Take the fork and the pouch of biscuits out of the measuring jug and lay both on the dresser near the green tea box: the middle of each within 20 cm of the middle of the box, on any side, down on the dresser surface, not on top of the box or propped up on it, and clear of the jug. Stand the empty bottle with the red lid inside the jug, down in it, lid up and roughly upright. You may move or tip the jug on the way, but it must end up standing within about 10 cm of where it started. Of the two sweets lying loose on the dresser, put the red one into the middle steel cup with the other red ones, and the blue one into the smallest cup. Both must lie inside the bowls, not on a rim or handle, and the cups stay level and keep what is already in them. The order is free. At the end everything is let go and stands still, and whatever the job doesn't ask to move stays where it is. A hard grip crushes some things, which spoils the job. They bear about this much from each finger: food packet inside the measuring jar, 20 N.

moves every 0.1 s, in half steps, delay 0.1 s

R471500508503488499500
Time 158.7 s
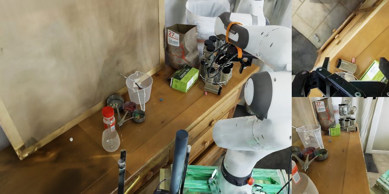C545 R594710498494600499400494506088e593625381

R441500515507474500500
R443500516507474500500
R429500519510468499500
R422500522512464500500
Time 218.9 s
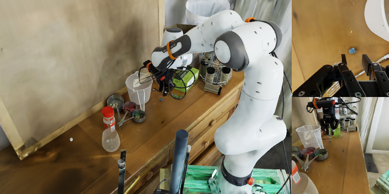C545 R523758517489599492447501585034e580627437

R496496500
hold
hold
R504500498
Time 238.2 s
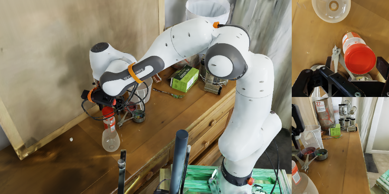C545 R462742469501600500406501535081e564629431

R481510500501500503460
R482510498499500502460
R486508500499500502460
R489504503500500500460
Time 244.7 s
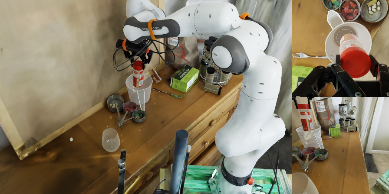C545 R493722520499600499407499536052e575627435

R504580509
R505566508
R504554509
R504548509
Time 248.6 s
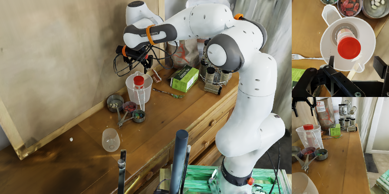C545 R493722522500600500407500537081e573629438

R507440488500496500507
R506480490
R506500490
R505502492
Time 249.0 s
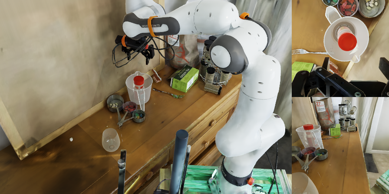C545 R493714522500600501407499537088e574627435

R505502492
R504502493
R503502495
R503502495
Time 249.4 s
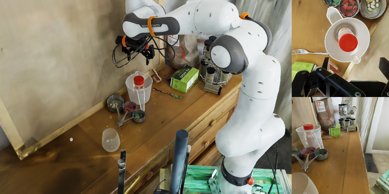C545 R493715521500600500407500535088e574627435

R504502498
R504500498
R503500499
hold
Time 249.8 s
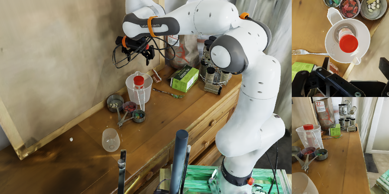C545 R493715521500600500406500535088e574627435

hold
hold
hold
hold
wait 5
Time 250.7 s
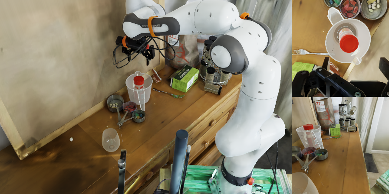C545 R494715521500600500406500535088e575627435

hold
hold
hold
hold
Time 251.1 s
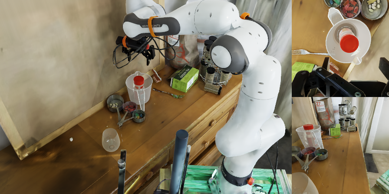C545 R494715521500600500406500535088e575627435

hold
hold
hold
hold
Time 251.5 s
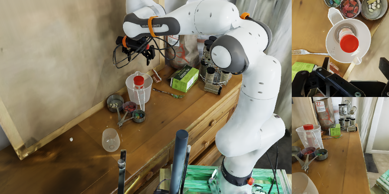C545 R494715521500600500406500535088e575627435

done
